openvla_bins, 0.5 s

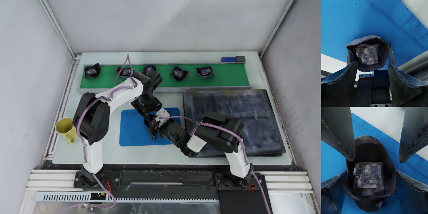R -29 81 1019, -66 -48 58, 73 -61 32, 76. L -38 40 982, 4 45 89, 76 -59 27, 51. Camera 950, -2 -50 -86

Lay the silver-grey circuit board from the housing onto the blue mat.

128 128 128 128 128 128 186 128 128 128 129 128 128 155
